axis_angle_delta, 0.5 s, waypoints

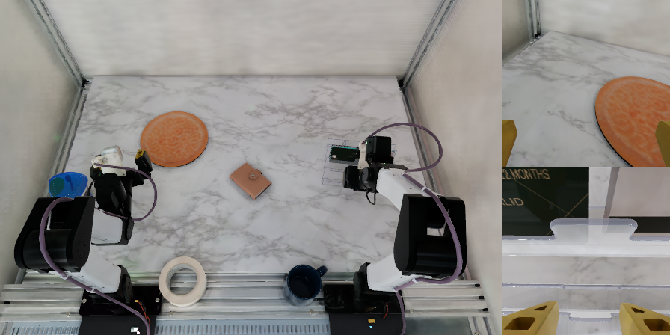R 326 -335 33, 44 -4 -90, -11 -99 -1, 40. L 363 337 107, 97 18 -18, 20 -97 13, 93. Camera -164 -6 944, 51 -2 -86, -1 -100 1

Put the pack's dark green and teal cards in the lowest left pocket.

right position: -0.8 0.3 3.5; rotation: -0.13 0.99 -0.02 1.0; gripper: 3.2
left position: 0.0 0.0 0.0
